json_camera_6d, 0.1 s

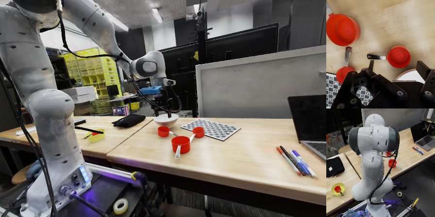R 2 50 733, 13 97 19, -76 -3 65, 89. Camera 337, -13 -97 -23
{"arm": {"position": [0.002, 0.050, 0.733], "rotation": [-0.643, 0.224, -0.733, -0.756, -0.029, 0.654], "gripper": 0.089}}

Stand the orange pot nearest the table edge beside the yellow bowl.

{"arm": {"position": [0.097, 0.053, 0.721], "rotation": [-0.690, 0.240, -0.682, -0.712, -0.060, 0.699], "gripper": 0.089}}
